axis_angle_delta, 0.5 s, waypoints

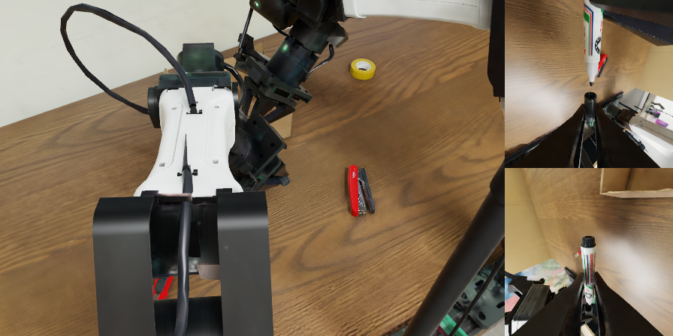R 365 4 179, -5 66 -75, -2 -75 -66, 14. L 257 18 179, 0 -62 -79, -1 -79 62, 14. Camera -93 260 694, 56 -32 -76, -50 -87 0

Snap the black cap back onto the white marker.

right rotation: -0.51 -0.60 0.62 0.1; gripper: 0.0
left position: 0.0 -0.2 0.1; rotation: -0.07 0.97 -0.24 1.8; gripper: 0.0
